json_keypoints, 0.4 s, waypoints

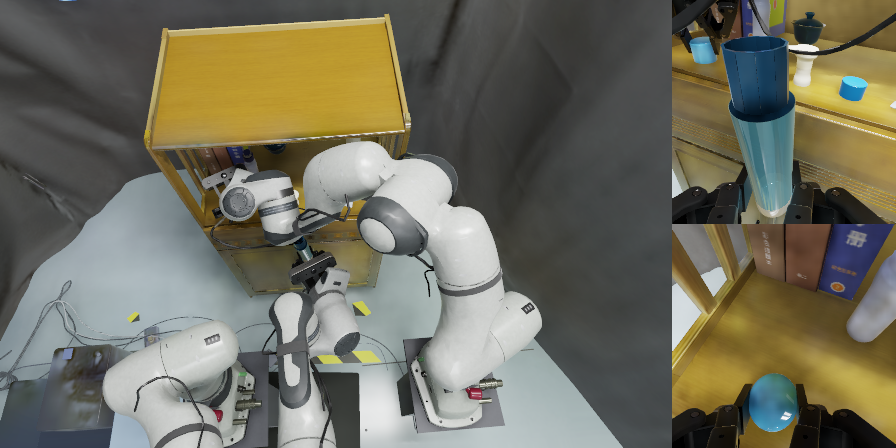R 495 257 26, 50 23 -83, 41 -91 -1, 39. L 331 56 -7, 87 27 -43, 34 -94 10, 34. Camera -138 -15 1081, 46 -2 -89, -8 -100 -2
{"right": {"points": [434.3, 229.4, 126.1, 482.8, 283.9, 26.4, 506.8, 230.0, 26.1]}, "left": {"points": [227.2, 23.6, 44.5, 340.1, 30.2, -3.8, 321.9, 80.8, -9.2]}}

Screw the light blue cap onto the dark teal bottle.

{"right": {"points": [431.6, 225.8, 130.8, 486.0, 262.6, 29.9, 494.6, 244.5, 29.9]}, "left": {"points": [227.2, 23.6, 44.7, 334.3, 46.1, -5.5, 327.6, 64.9, -7.5]}}
